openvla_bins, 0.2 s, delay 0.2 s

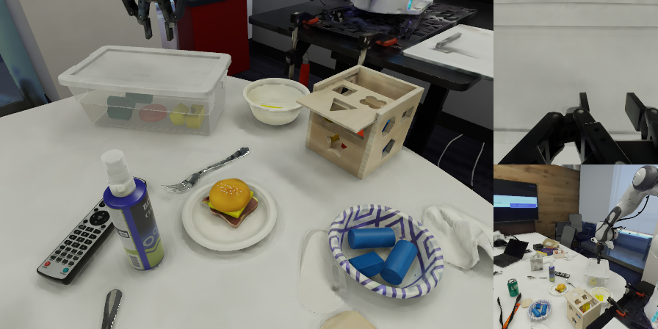R -180 -270 651, -3 75 66, 98 15 -12, 42. Camera 405, 0 -76 -65

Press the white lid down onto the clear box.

123 127 129 128 128 128 123
